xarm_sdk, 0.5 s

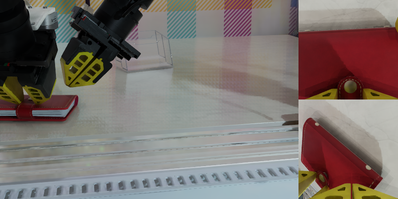R 171 87 40, -14 63 -76, 18 -74 -64, 0. L 126 141 31, 47 -9 -88, -23 -97 -2, 19. Camera -390 60 180, 94 -14 -30, -15 -99 -1
right.set_servo_cartesian([170.7, 86.9, 40.0, -139.8, -0.3, 13.0])
right.set_gripper_position(0)
left.set_servo_cartesian([126.0, 141.4, 31.1, -178.9, -28.7, -13.6])
left.set_gripper_position(176)

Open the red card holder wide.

right.set_servo_cartesian([161.7, 97.6, 28.5, -139.9, 1.1, 17.8])
left.set_servo_cartesian([127.8, 140.4, 30.4, -179.5, -29.2, -13.1])
left.set_gripper_position(74)
